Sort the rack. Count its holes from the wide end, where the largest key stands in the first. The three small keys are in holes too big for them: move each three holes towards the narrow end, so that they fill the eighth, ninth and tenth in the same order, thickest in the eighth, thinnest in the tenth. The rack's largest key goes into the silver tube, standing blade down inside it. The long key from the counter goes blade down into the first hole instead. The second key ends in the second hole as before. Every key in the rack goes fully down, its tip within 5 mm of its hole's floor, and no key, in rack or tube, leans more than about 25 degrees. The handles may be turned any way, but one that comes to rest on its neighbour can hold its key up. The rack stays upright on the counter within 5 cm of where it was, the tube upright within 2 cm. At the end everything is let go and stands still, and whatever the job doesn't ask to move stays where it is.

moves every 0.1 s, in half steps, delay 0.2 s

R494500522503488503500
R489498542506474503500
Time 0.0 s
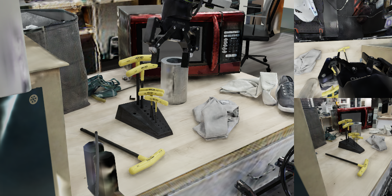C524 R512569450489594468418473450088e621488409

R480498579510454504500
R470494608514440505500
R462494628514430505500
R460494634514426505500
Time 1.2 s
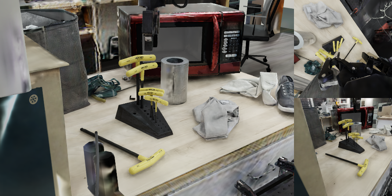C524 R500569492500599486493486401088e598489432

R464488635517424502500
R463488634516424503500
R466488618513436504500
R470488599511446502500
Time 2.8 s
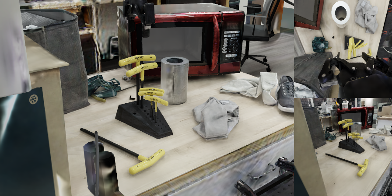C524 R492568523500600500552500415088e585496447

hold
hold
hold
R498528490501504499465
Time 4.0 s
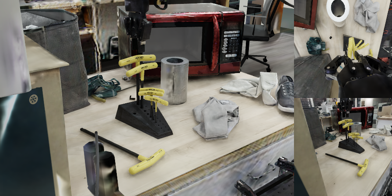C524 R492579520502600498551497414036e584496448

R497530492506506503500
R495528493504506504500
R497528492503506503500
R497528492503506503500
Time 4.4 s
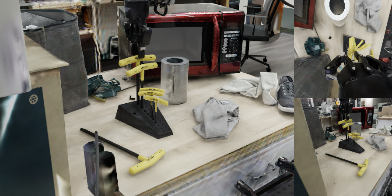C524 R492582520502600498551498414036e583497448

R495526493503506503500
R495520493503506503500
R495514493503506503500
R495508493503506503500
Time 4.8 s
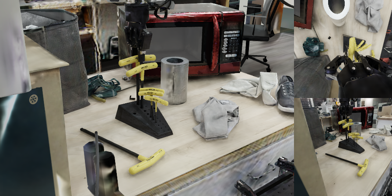C524 R492585520502600498551497414036e583497448

R495506493504506504500
R494506495504506504500
R498506493503504503500
R501502493
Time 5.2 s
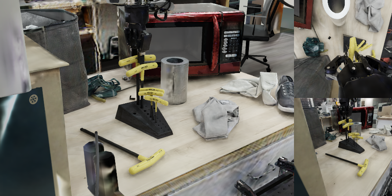C524 R491586520501600499550498413036e583497448

R505498494
R508494497
R507496498
R506496500
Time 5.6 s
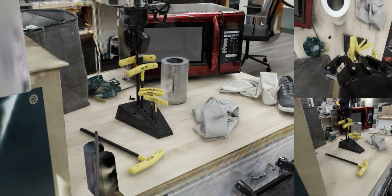C524 R490587519501600500549499413036e583496447

hold
hold
hold
hold
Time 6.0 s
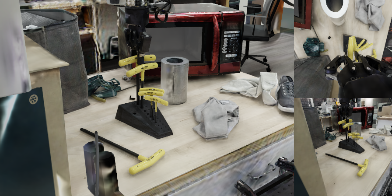C524 R491586519501600500548499413036e584496447

hold
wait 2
R497500500500500500464
R499500501500500500464
R499500501500500500468
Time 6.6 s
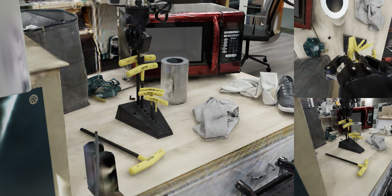C524 R491586519501600500548499412033e584496447

R499500501500500500478
R499500501500500500480
R499500501500500500480
R499500501500500500480
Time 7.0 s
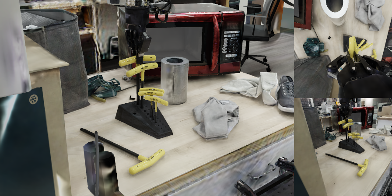C524 R491586519501600500548500412021e584496447

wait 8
R499498504
R500496506497500500490
R500472506
R499446504
R499418501
R499398501
R497382503
R497370503
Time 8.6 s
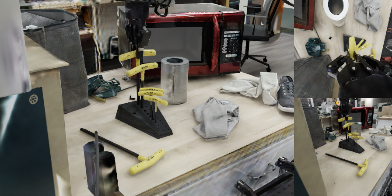C524 R491579520501600500548499412021e584496447

R504350514
R511336526
R545354560
R577382591
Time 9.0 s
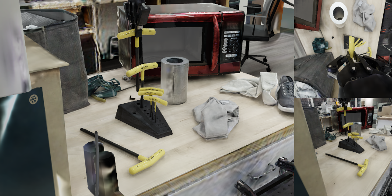C524 R491559522501600500547500412021e584496447

R605430619496498502490
R623466633
R620490627
R612498612494498503490
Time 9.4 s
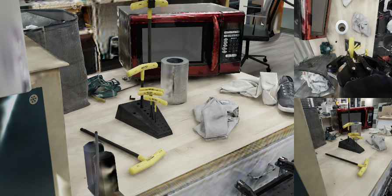C524 R506544537501600501546501411021e586497451

R585498585494498503490
R563496562493496505490
R528494531493496505490
R503494511495494506490
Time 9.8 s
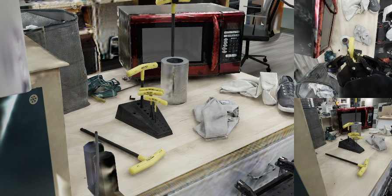C524 R524544553502600502545500411021e588498456

R490494499495494506490
R487494494495496506490
R488494492495496506490
R488494492495496506490
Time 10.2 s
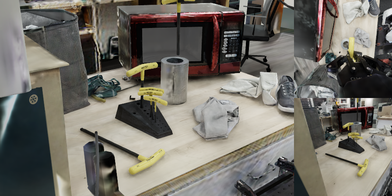C524 R526544556502600502545500411021e589499458

R490494493495496506490
R494496497496498504490
hold
hold
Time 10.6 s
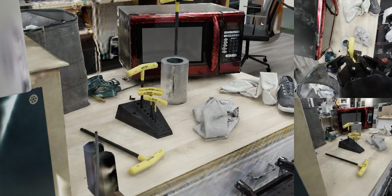C524 R524543555500600500547500411021e588499458

hold
hold
hold
hold
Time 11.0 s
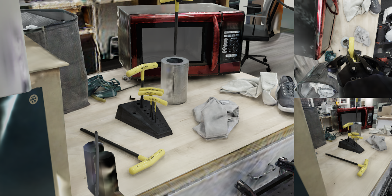C524 R524543555499600499547499412021e589500459

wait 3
R503526500
R504552501499500501490
R506582503
R506600505497500506490
R510604504497500506490
R514604499498500509490
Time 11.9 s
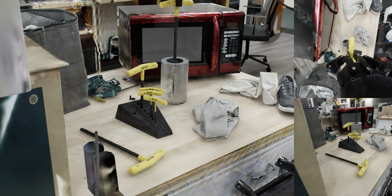C524 R524551556499600497546498411021e589500459

R518602498498500509490
R520598496499500510490
R521594495499500510490
R521584492499498510490
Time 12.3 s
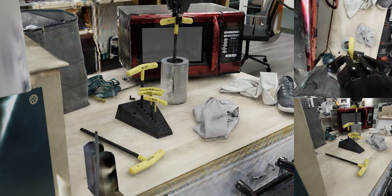C524 R525567558496600494546497411021e590500460

R519570491500498508490
R518558489502498507490
R515544489502500507490
R512536489
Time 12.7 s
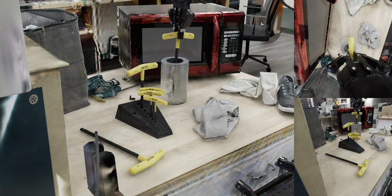C524 R527579559492599492547497412021e591500460

R512528489
R511524491
R511522491502500504490
R510522492
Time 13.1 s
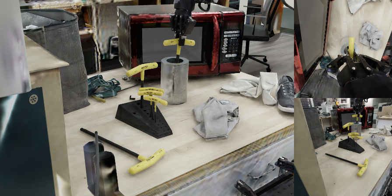C524 R528583559491599492546497411021e591500460

R510522492
R508522494
R507518493
R505514494
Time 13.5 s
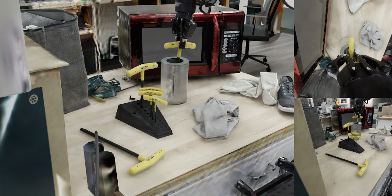C524 R529586559490599491546497411021e592500461

R505510494
R505506494
R505506494
R505506494
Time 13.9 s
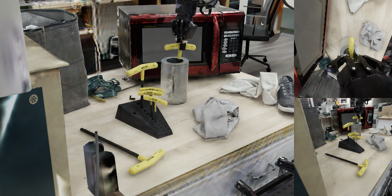C524 R529587559490599491546497411021e592500461

R505504494
R507500493
R505500491
R504500493
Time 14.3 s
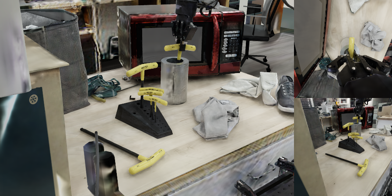C524 R529587559489599492546498411021e592499460

R503500494
R501500499
hold
hold
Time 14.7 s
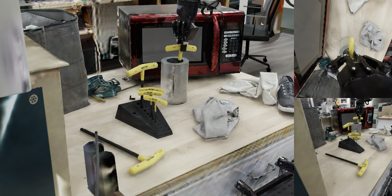C524 R530587558489599492546498411021e592498459

hold
R499498501499498501516
R499498501499498501516
R499498501499500501516
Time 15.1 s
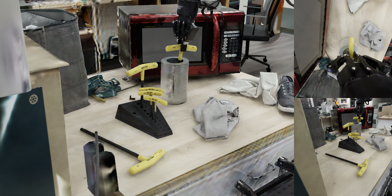C524 R530587558489599492547498412021e593498459

R499500501500500500507
hold
hold
hold
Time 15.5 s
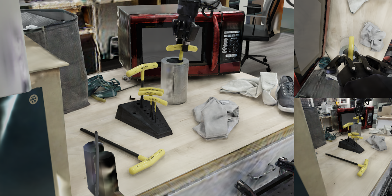C524 R530587558488599492547499412036e593498459

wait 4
R502478504
R504456504
R504442493500504500500
R503434481499510501500
R493454439500526506494
R478476402502542510494
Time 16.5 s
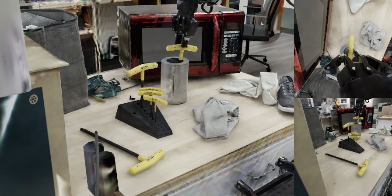C524 R529581558487599493547500412036e594497457

R469500364504554514490
R464514340506562517495
R469526326508566518491
R474536323509568517495
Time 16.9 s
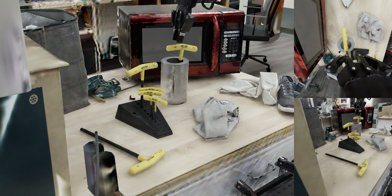C524 R523578546480598498527503404024e598492446

R481548327509566517495
R485558332509566517500
R486568339509564517500
R488574346509564517500
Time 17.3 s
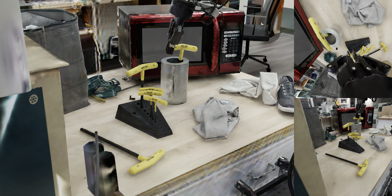C524 R515583523473596509496508400019e605488430

R489578355509562517500
R487580362509560517500
R493568386509550514500
R498556409510542509500
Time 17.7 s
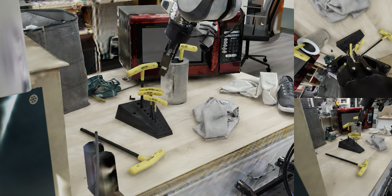C524 R509594501469593520465509407019e609487418

R512534451509528505500
R518516484507518501500
R520504505506510500500
R518498510506508500500
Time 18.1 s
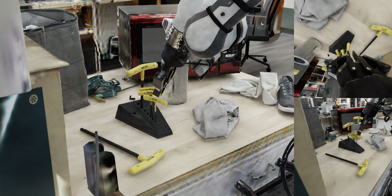C524 R507602489469591526451508413019e608487413

R515498508506504500500
R513500504506504497500
R511500502
R508500500
